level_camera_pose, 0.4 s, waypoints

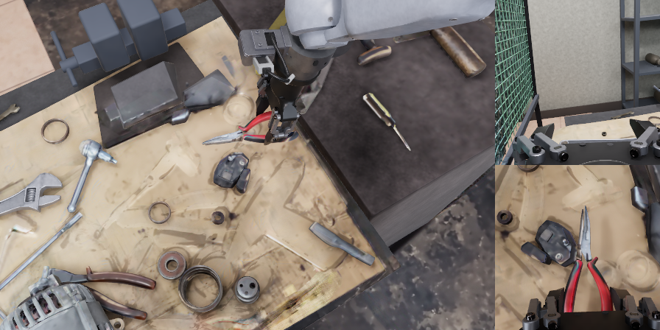R 27 787 405, -24 97 -6, -24 0 97, 55. L -424 596 -12, -36 24 90, 93 2 37, 90. Camera 846, 0 92 39, 100 0 0
R507697351476597494476500597055 L394649247464524590593502537090

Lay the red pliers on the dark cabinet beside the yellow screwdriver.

R511691352476597495480500598015
